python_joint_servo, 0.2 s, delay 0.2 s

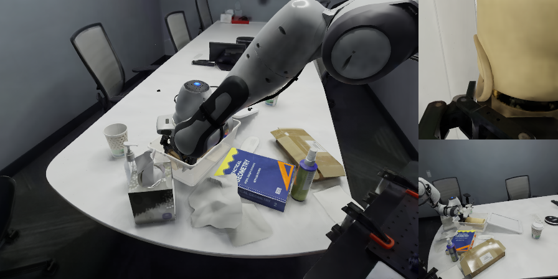R joints 22 73 -6 -73 9 164 -92, 738 231 24, 30 7 -95, -93 -21 -31, 88. Camera 142 573 606, 63 -53 -57, -63 -77 2
arm.servo_j([0.387, 1.282, -0.105, -1.279, 0.161, 2.864, -1.603])
arm.gripper.move(0.088)

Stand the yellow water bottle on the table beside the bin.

arm.servo_j([0.379, 1.281, -0.100, -1.288, 0.161, 2.861, -1.611])
arm.gripper.move(0.048)
